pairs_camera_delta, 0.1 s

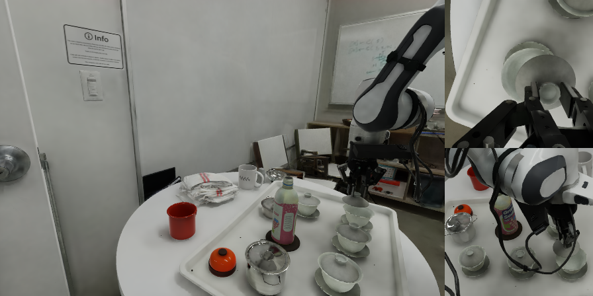R 426 141 682, 2 97 25, -98 -3 17, 25. Camera 435, 2 -97 -26

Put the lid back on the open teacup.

position x=+11 y=+15 z=+4 rotation rx=+0.6 ry=-1.0 rz=+1.8 grip=-25
